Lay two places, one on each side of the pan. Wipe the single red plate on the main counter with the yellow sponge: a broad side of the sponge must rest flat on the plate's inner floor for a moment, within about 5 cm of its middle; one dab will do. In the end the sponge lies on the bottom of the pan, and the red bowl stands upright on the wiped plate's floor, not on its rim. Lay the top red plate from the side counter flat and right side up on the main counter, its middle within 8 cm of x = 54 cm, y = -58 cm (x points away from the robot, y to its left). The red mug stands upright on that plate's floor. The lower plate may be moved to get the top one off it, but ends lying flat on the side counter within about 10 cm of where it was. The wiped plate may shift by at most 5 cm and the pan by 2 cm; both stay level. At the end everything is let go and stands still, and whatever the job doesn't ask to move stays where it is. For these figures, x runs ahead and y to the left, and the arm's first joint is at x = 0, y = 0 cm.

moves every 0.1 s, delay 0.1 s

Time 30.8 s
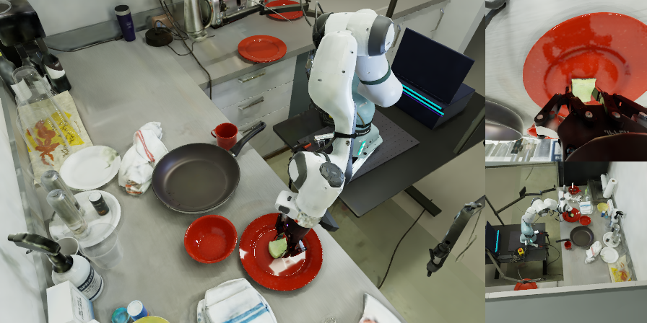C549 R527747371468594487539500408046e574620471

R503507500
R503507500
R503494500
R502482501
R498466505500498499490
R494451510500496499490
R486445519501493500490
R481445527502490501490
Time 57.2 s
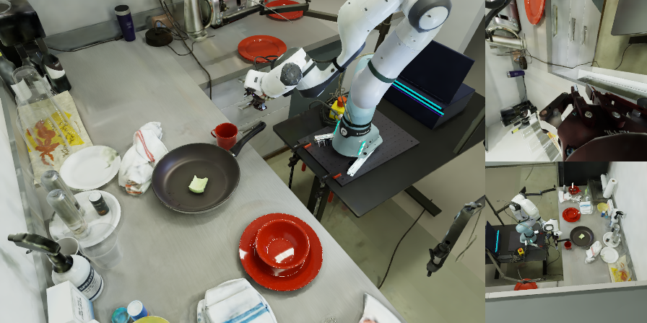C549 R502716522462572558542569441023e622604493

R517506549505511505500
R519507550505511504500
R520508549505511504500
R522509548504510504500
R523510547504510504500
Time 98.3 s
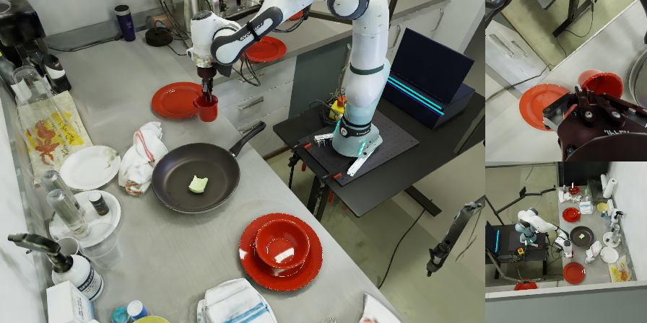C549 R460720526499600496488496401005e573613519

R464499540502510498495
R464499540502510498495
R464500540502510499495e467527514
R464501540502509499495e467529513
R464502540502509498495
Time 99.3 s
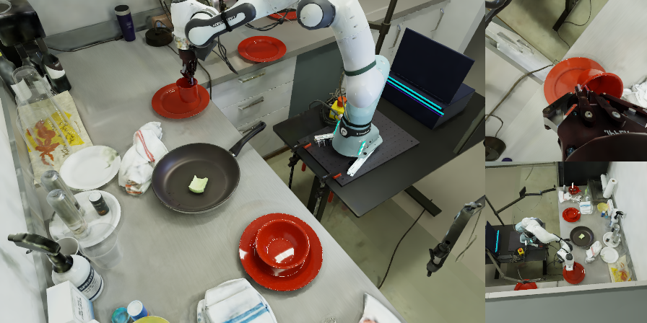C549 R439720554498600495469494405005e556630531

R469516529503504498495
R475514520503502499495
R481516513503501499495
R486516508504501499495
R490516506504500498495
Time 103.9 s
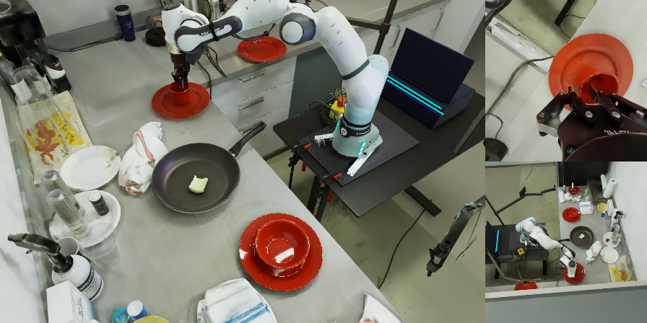C549 R430728563499600498466498406036e546644534

R520440493499501499509
R527448490499501499524
R532457488499501499517
R537465487499501499531
R540470487499501498522
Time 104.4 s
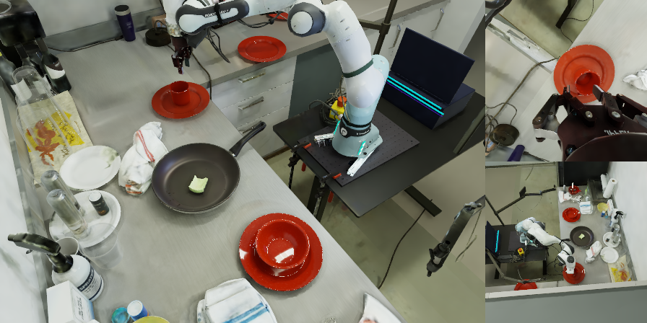C549 R436708561498600499466498406063e553633532

R539474487499501498522
R536478488499500499513
R527485491499500499506
R519492494
R511496496
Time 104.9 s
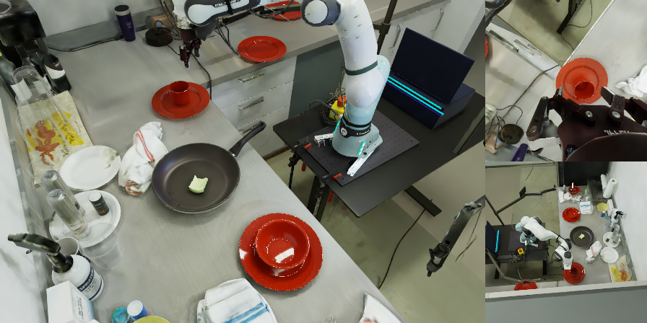C549 R445701558500600499467498406085e561624529

R506499497
R503499498
R502498499
R501497500
R501497500
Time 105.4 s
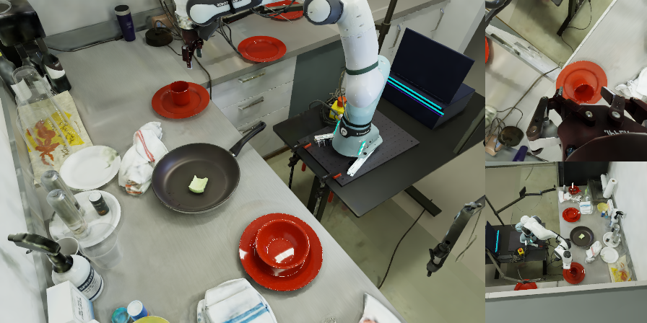C549 R447701558500600498466498406085e563622529

R500498500
hold
hold
hold
hold
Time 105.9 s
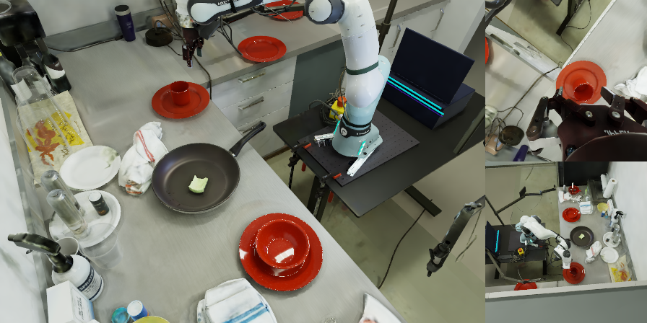C549 R447700558499600498466497406085e563622528

hold
hold
hold
hold
hold
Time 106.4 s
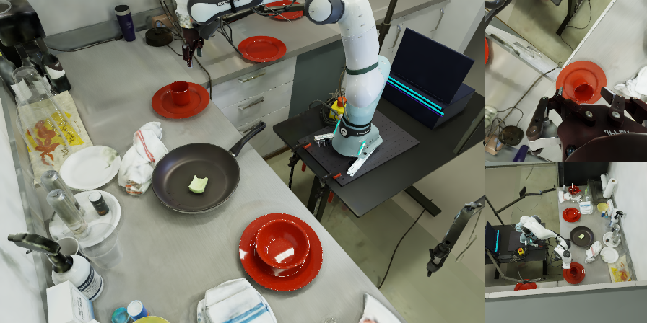C549 R447700558499600498466497406085e563622528

hold
hold
hold
hold
hold
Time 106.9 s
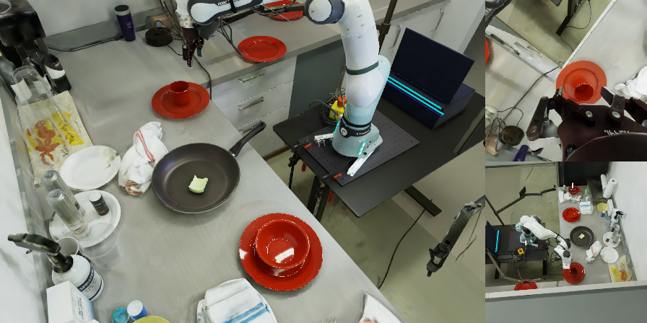C549 R447700558499600498466498406085e563622528

done
